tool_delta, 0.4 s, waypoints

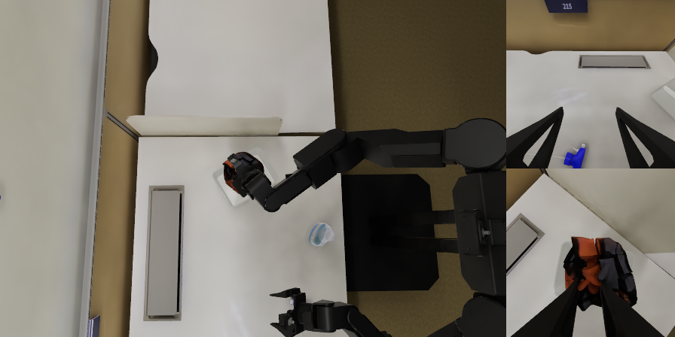R -32 1181 190, -31 87 37, 76 -1 65, 30. L 70 1104 -230, -82 57 -2, -2 1 100, 79. Camera 1367, 1 98 17, 100 -1 0

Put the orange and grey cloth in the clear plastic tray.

R473498530500500500470 L500500500500500500501
